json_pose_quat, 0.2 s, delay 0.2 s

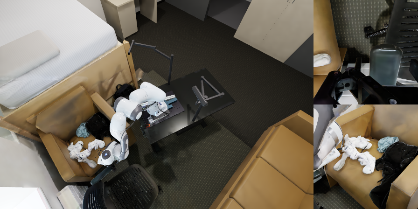R 596 327 216, 16 4 -99, -26 97 0, 77. Camera 300 683 1691, -22 -45 -86, -90 44 0
{"arm": {"position": [0.596, 0.327, 0.216], "rotation": [0.084, -0.132, 0.988, 0.009], "gripper": 0.077}}

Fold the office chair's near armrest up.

{"arm": {"position": [0.594, 0.329, 0.196], "rotation": [0.084, -0.133, 0.988, 0.010], "gripper": 0.034}}
